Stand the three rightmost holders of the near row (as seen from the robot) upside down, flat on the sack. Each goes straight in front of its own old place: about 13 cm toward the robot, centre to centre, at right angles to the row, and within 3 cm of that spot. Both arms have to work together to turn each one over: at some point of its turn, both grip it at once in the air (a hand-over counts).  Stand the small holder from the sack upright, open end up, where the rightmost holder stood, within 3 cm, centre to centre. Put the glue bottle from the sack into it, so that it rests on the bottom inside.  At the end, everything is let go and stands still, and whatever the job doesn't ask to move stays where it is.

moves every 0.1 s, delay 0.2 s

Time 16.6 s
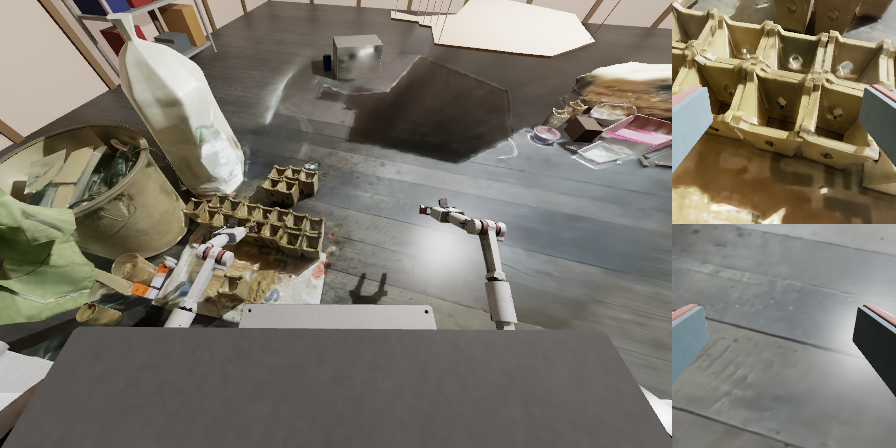C556 R599690404501566575600501498078e603651256 L398701388500566575600498502079e393653239 E500556

R500503500e500505501 L500503501e500505500
R500502500e500504500 L500502500e500504500
R500503500e500505501 L500503500e500505500
R500503500e501506501 L500503500e500506500
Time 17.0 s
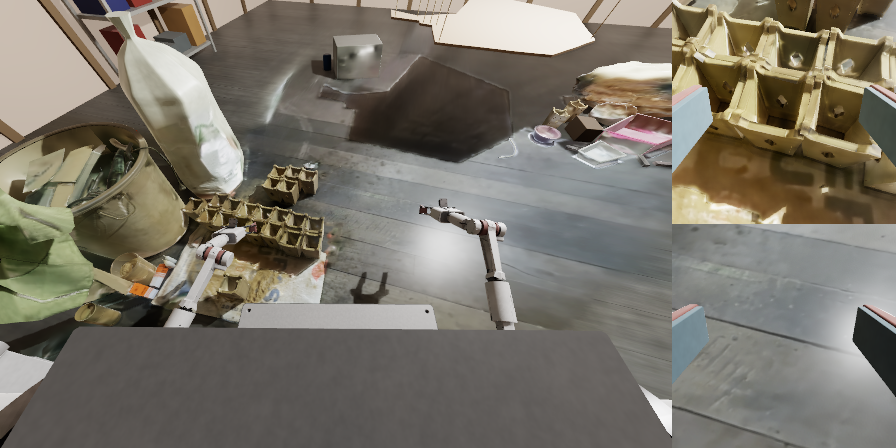C556 R599690400501566575600501498078e603650252 L399700385500566575600498502079e392652236 E500556

R500502500e500503500 Le500503500
Re500501501 Le500501500
Re500501501 Le499501500
Re500501501 Le500501500
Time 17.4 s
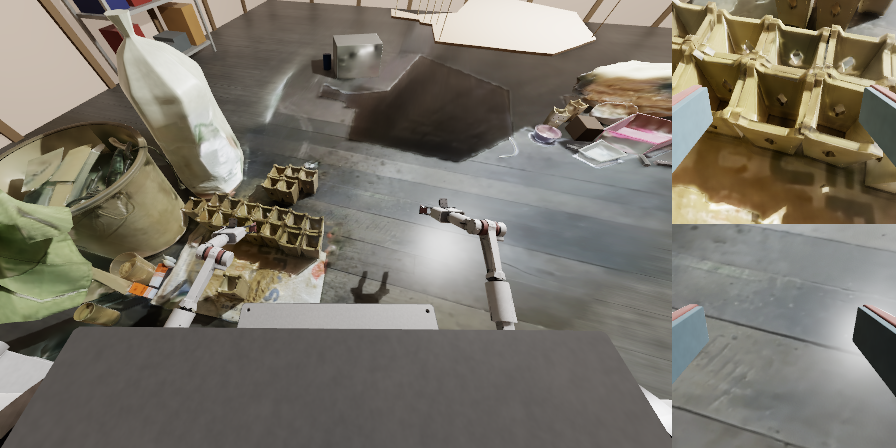C556 R599690400501566575600501498078e603650252 L399700385500566575600498502079e392652236 E500556

Re500501501 Le500501500
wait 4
L504502499499502501500
L508502498498505502500
L515503497497510504500
L520505495496513506500
L528507493494518509500
L535507492493522511500
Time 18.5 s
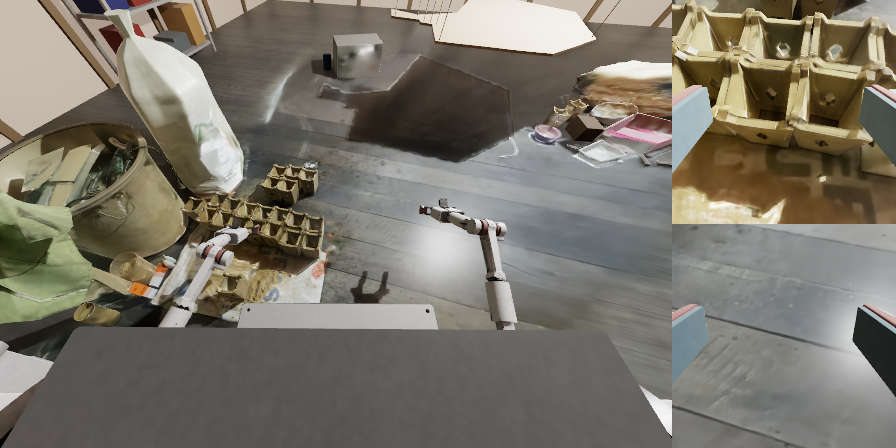C556 R599690400501566575600501498078e603650252 L404702383505569572600502491079e386651238 E500556

L537507493493524511500
L538508492493524510500
L537507493493524511500
L538507493492524511500
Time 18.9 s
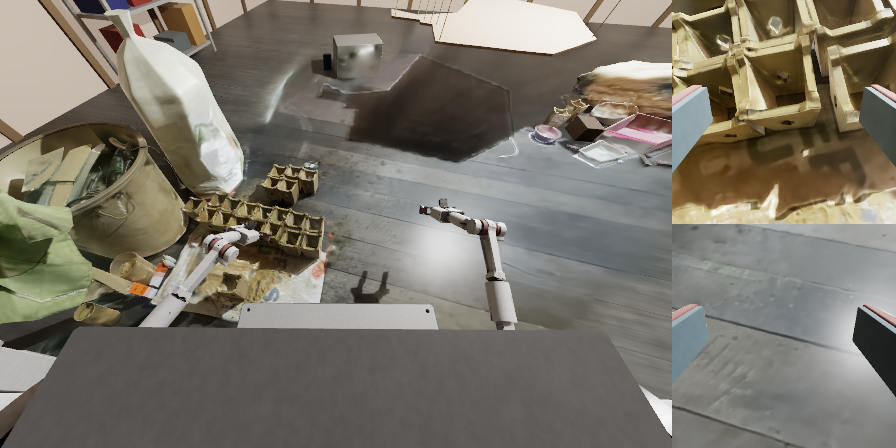C556 R599690400501566575600501498078e603650252 L419705379516578561589514458079e375648248 E500556

L538507493492524511500
L538507493493524511500
L538507493493524511500
L537507493493524511500
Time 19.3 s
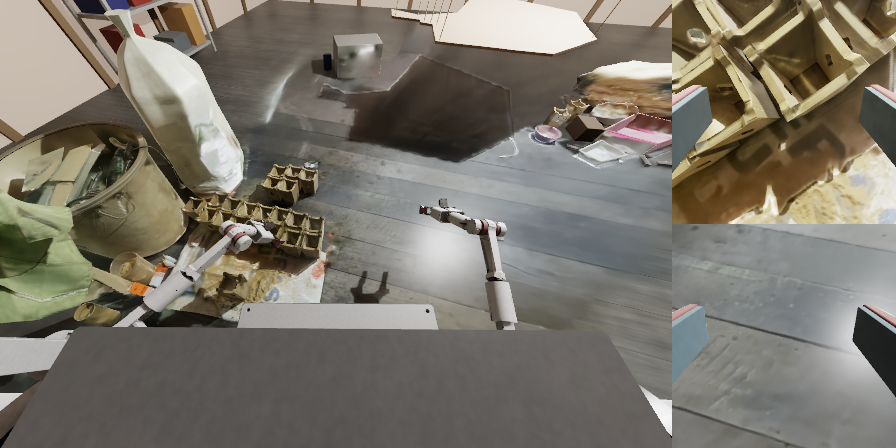C556 R599690400501566575600501498078e603650252 L434709375521587545568520429079e371643264 E500556

L538506494493524511500
L540505494492524511500
L539505494492524510500
L538506494493523510500
